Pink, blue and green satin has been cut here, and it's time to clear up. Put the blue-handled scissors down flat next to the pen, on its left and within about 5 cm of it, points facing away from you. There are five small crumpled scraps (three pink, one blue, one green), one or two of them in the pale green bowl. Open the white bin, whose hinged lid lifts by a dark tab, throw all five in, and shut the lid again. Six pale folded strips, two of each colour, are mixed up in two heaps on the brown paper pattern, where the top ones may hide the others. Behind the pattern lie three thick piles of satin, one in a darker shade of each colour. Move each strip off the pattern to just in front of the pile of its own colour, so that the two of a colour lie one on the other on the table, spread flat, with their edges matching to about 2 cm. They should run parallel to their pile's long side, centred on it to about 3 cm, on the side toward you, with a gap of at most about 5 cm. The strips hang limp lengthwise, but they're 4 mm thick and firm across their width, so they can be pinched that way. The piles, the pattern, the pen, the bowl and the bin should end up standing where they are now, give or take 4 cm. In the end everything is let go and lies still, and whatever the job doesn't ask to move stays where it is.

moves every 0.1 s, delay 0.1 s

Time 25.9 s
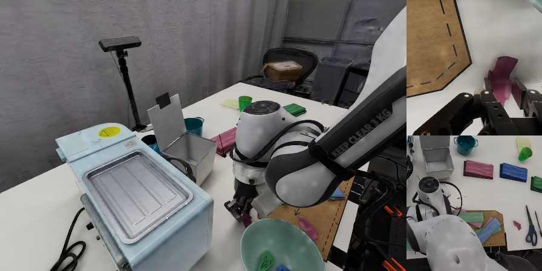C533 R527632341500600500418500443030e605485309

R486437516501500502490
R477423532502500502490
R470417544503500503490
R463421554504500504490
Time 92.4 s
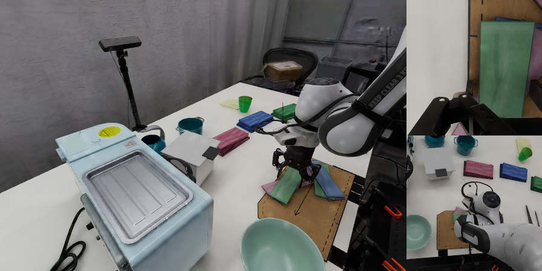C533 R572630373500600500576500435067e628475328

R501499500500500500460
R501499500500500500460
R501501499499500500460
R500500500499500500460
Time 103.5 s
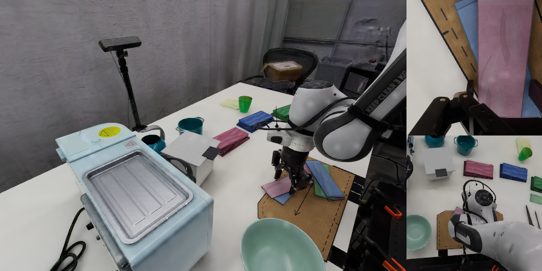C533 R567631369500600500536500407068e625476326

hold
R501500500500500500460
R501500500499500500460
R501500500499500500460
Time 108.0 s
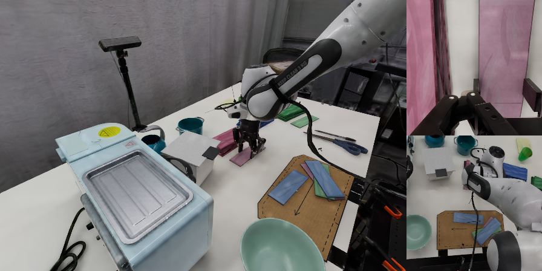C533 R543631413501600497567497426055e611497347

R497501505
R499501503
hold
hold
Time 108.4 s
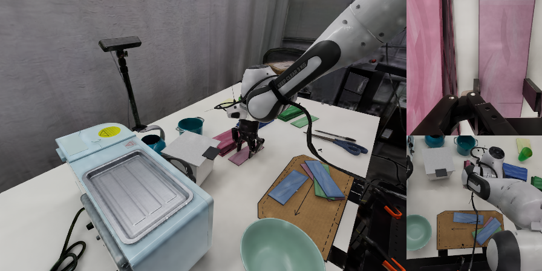C533 R541632414500600499567500426055e611498347

hold
hold
R501499500500500499514
R501499500500500499513
R501498500500500499513
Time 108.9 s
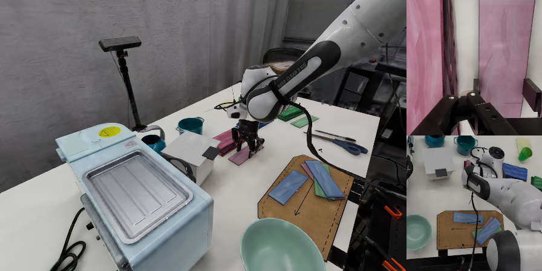C533 R541632414500600500567500426058e611498347

R501498500500500500507
R501489499
R501480499
R512466485
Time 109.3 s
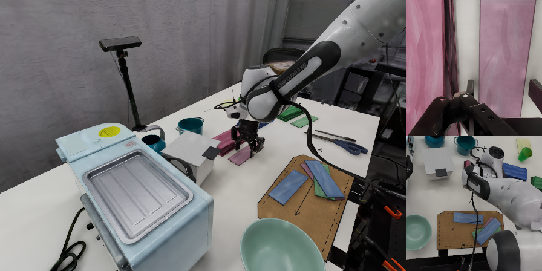C533 R541631414500600500568500426068e611497347

R524454470
R543453447
R558456428498501498500
R568467416499502498500
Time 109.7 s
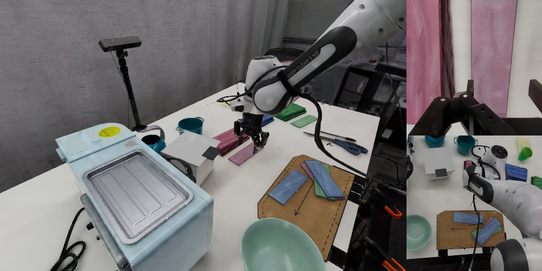C533 R545622410499600500568501427068e616490342

R572477411
R571494412
R568506416
R554522435
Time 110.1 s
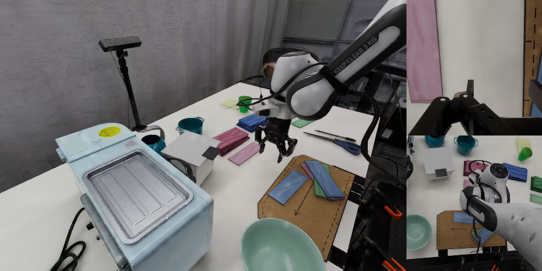C533 R561618388501600499568499427068e627477331

R541532452
R526531472
R515527485
R509521491
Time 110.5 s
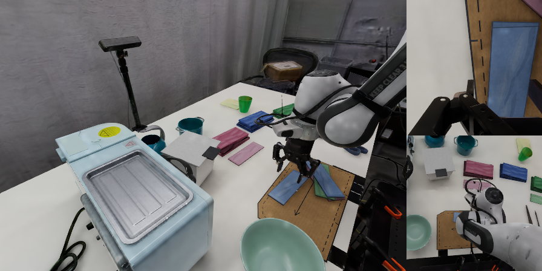C533 R572627375500600500568500427068e630474327

R507517493
R505511494
R505506494
R504502495
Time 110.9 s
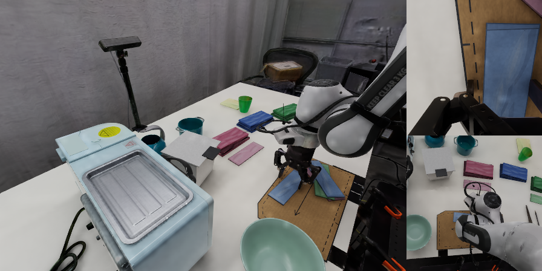C533 R573631374500600500568500427068e628476329

R503500495
R503500496
R503500495
R503500496
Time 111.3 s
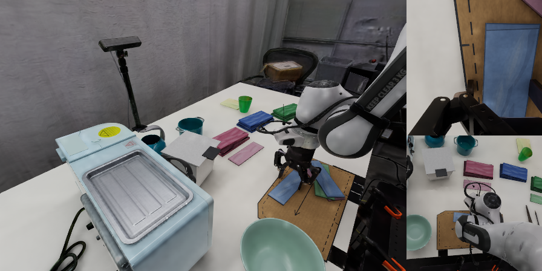C533 R573632373500600500567500426068e627476329

R503499496
R502498498
R501498499
R501497500
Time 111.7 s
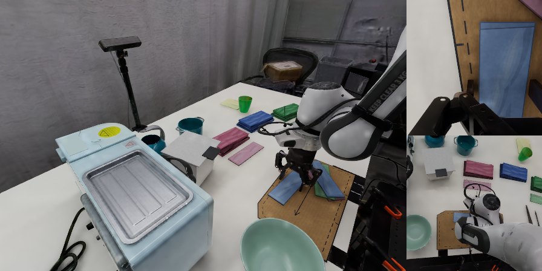C533 R574632372500600500567500425068e627476329

R501497501
R501497501
R501498501
hold
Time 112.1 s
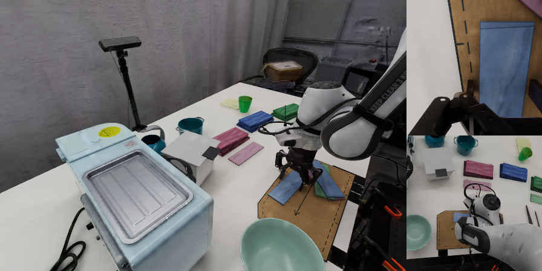C533 R574632372500600500567500425068e628476328

hold
hold
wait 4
R500501500499500499460
R500501500499500499460
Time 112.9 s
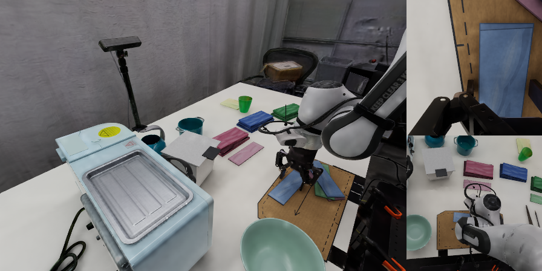C533 R574632373500600500566500425066e628476328

R500501500499500499460
R500501500499500499460
R500501500499500499460
R500501500499500499460
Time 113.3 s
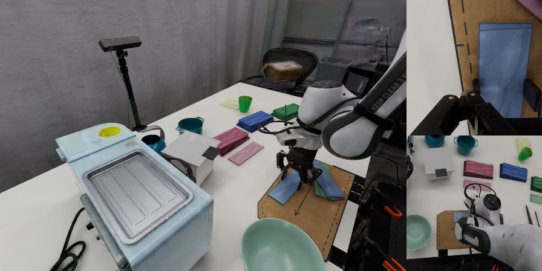C533 R574632373500600500566500425055e628476328

hold
hold
R500490500
R499479501
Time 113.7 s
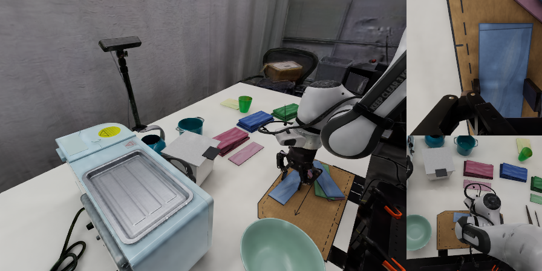C533 R574631372501600500566499425055e628475328

R500462505
R500448510
R504445534
R508447556501500502490
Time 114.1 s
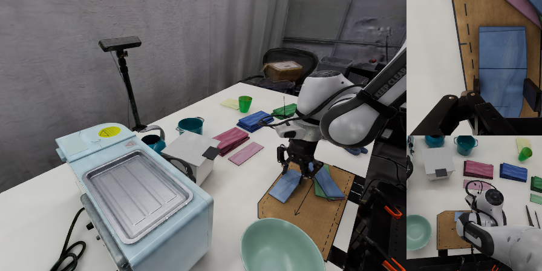C533 R574624374502600499566498425055e632473325

R512459579
R514471592501500501490
R513483598500500501490
R509493599
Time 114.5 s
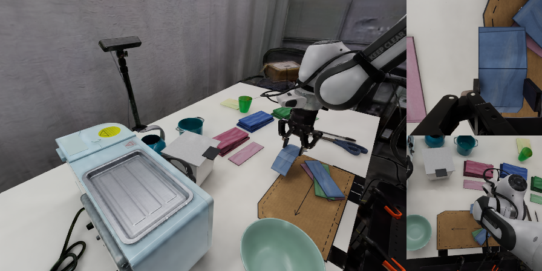C533 R579609395501600501565500424055e638471325

R506502600499500501490
R502508601
R500515602
R499519603498500502490
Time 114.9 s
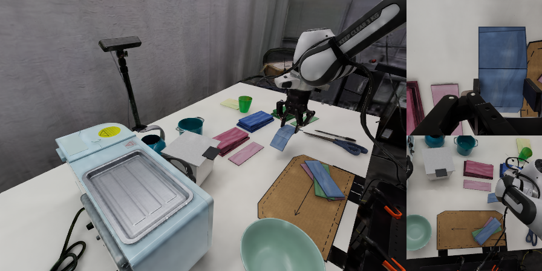C533 R585606424502600502563500423055e635477337

R498527602498500502490
R497534600498500502490
R493546578498499503490
R490555557498499503490
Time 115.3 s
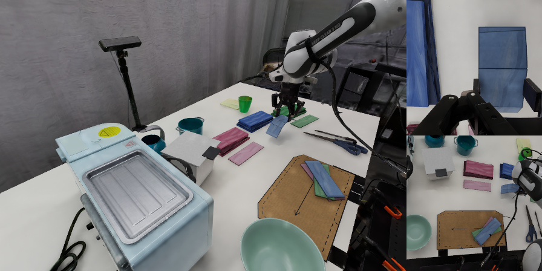C533 R589611451504600501562499422055e629489353

R488556533498499504490
R486551518498499504490
R485538511499498505490
R486527510500498505490
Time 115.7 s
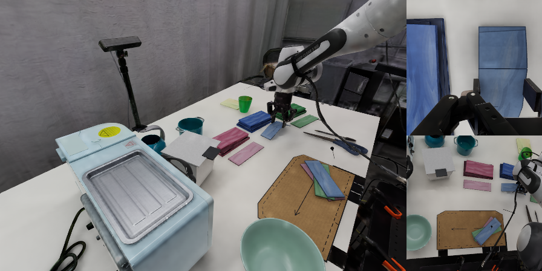C533 R590625460505600499562496422055e626502363

R488517509501499506490
R489513507502499506490
R490510506502499506490
R490508506502499506490
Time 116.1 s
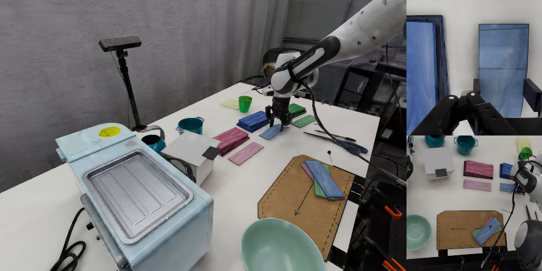C533 R589630460506600498563495422055e625506365

R490507505501499506490
R490507505501499506490
R493506504501500505490
R496505504501500504490
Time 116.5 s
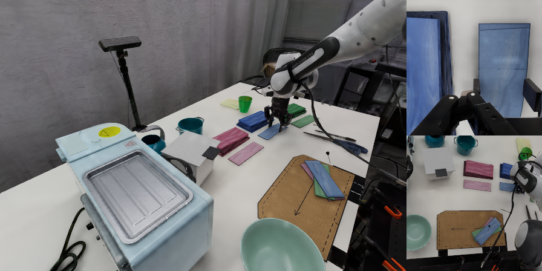C533 R587631461503600499563497422055e625506365

R498502502
hold
hold
hold
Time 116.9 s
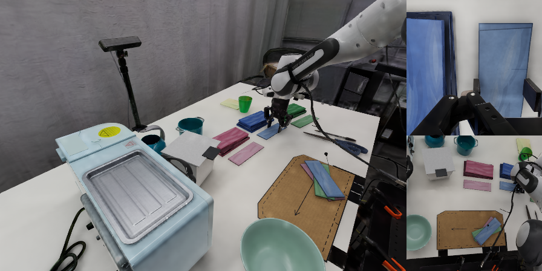C533 R587632462500600500563500422055e626507366

hold
hold
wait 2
R501498499500500499514
R501498499500500499513
